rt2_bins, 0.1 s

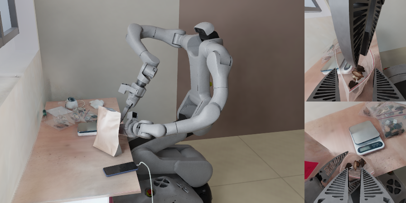R 226 -33 98, 47 -11 -87, -47 -87 -14, 34. L 258 -36 43, 24 -90 -36, -90 -7 -42, 104. Base. Camera 666 1619 834, -34 -88 -34, -93 36 0

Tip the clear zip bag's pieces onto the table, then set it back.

0 128 128 128 128 128 128 180 128 128 127 128 128 128 46 128 128 128
